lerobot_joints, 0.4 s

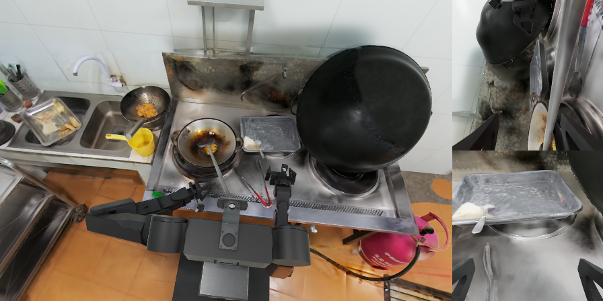R joints 1 4 -3 -113 -5 0 43, 445 -234 158, 93 -1 -36, -1 -100 0, 99. L joints 18 -59 -68 116 -41 18 -1, 307 113 175, 55 -83 -6, -16 -3 -99, 58. Camera -170 11 1309, 52 3 -86, 10 -100 2
{"right_j1.pos": 1.0, "right_j2.pos": 4.3, "right_j3.pos": -2.7, "right_j4.pos": -113.2, "right_j5.pos": -4.9, "right_j6.pos": 0.4, "right_j7.pos": 43.1, "right_grip.pos": 99, "left_j1.pos": 18.1, "left_j2.pos": -59.2, "left_j3.pos": -68.2, "left_j4.pos": 115.8, "left_j5.pos": -41.1, "left_j6.pos": 18.4, "left_j7.pos": -0.6, "left_grip.pos": 58}

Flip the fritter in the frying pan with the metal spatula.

{"right_j1.pos": 1.0, "right_j2.pos": 4.3, "right_j3.pos": -2.7, "right_j4.pos": -113.2, "right_j5.pos": -4.9, "right_j6.pos": 0.4, "right_j7.pos": 43.1, "right_grip.pos": 99, "left_j1.pos": 18.7, "left_j2.pos": -59.5, "left_j3.pos": -67.9, "left_j4.pos": 116.2, "left_j5.pos": -40.2, "left_j6.pos": 18.8, "left_j7.pos": 0.3, "left_grip.pos": 60}
